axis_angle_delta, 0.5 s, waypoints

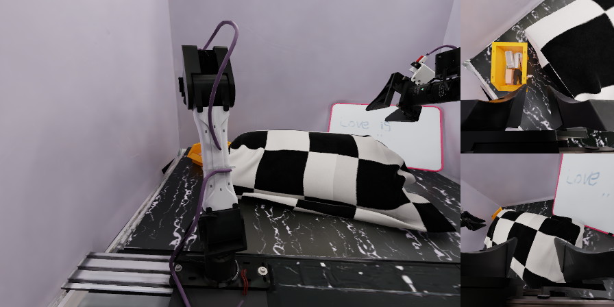R 403 -175 273, 88 35 -31, 21 -89 -40, 86. L 478 370 164, 62 -46 -64, -61 -79 -1, 46. Camera -330 279 406, 93 5 -37, 5 -100 1

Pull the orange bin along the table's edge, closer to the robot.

left position: 1.9 1.6 -2.3; rotation: 0.91 -0.33 -0.24 5.8; gripper: 4.6
